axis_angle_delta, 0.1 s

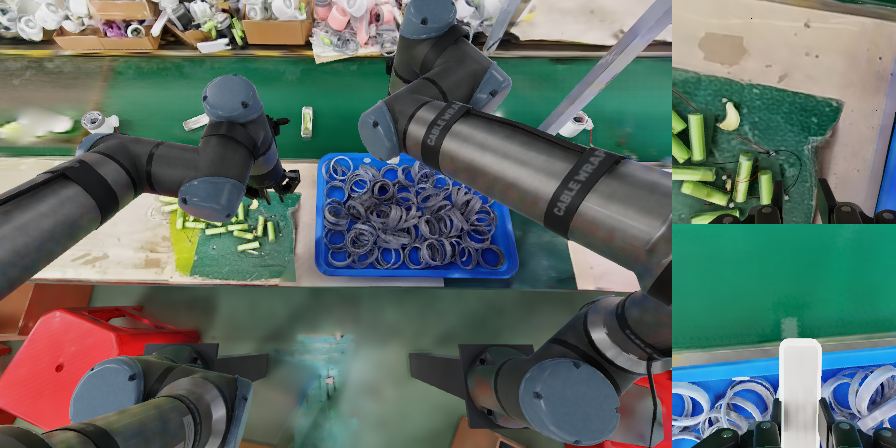R 528 -132 124, 0 0 -100, -10 -99 0, 27. L 390 144 106, 0 -1 -100, 16 -99 1, 27. Camera 76 -1 755, 36 1 -93, 0 -100 -1

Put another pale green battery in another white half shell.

right position: 6.0 9.3 -1.8; rotation: 0.00 0.00 1.00 3.0; gripper: 0.0
left position: -7.1 1.3 -2.9; rotation: 0.00 0.04 1.00 2.5; gripper: 2.7
